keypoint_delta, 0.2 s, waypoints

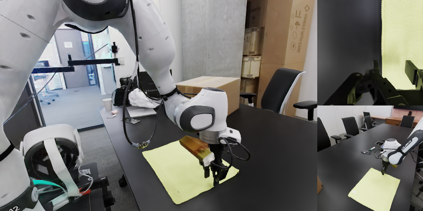R 167 467 519, 0 100 -3, -44 3 90, 46. Camera 495, -2 30 95, 100 7 0

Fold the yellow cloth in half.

R502508496497501511500498502
